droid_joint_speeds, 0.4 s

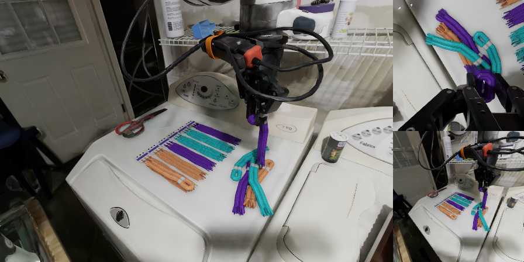R joints -5 17 -29 -94 8 110 -9, 555 -325 212, 0 0 -100, 44 90 0, 30. Camera 194 -488 446, 59 58 -57, 66 -75 -8

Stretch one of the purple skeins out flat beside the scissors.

[0.17, -0.10, 0.11, -0.12, -0.07, 0.03, 0.12, 1.00]
